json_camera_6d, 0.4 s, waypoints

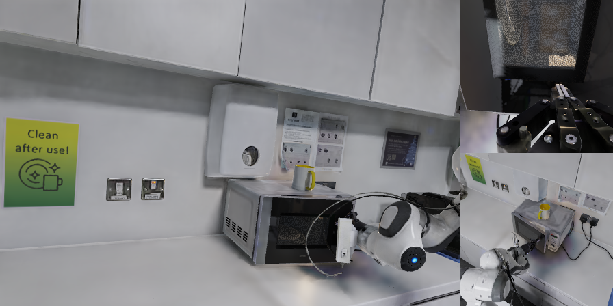R 399 260 1085, -19 -2 98, 6 -100 -1, 0. Camera 480, 11 -99 -9
{"arm": {"position": [0.399, 0.260, 1.085], "rotation": [-0.980, -0.059, -0.190, 0.061, -0.998, -0.007], "gripper": 0.000}}

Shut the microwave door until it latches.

{"arm": {"position": [0.384, 0.269, 1.123], "rotation": [-0.971, -0.086, -0.222, 0.082, -0.996, 0.027], "gripper": 0.000}}
